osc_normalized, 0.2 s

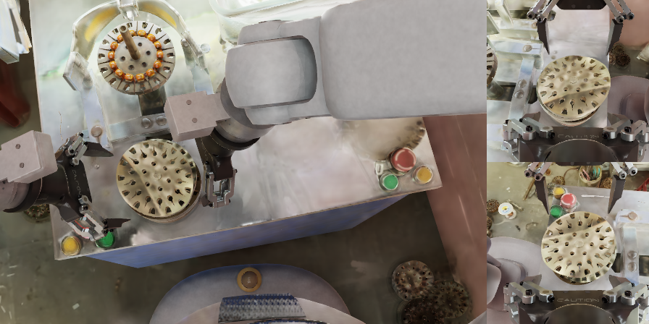R 296 80 109, -9 37 -92, 97 23 0, 101. L 277 184 109, 11 -44 -89, -97 -24 0, 100. Camera 126 13 836, 24 -1 -97, -6 -100 0

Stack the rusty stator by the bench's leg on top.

[0.027, -0.117, 0.124, 0.003, -0.006, -0.002, -1.00, -0.031, 0.114, 0.119, 0.009, -0.003, -0.003, -1.00]
